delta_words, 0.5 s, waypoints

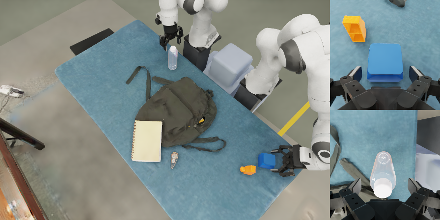R 43 920 894, 11 98 -16, 82 0 57, 85. L 536 1053 260, -61 78 17, 22 -4 97, 85. Camera 1093, 0 89 46, 100 0 0

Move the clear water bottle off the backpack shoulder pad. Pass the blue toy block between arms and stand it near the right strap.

R right 1 down 29 near 10 cw 1 tipright 1 L right 2 down 10 near 1 tipnear 2
